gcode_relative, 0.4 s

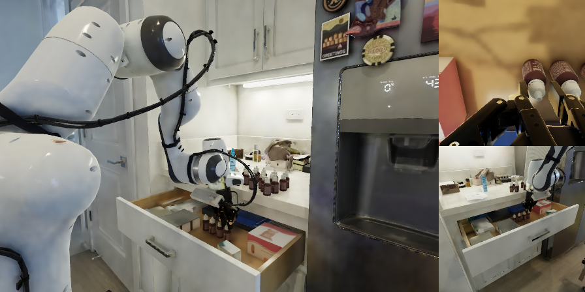R 616 -91 -130, 19 -9 -98, 39 92 -1, 29. Camera -183 -369 278, 93 36 -12, 36 -93 0

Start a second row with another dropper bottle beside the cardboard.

G91 G1 X0.9 Y-0.3 Z54.5 A0.1 B-0.1 C0.0 S35.8
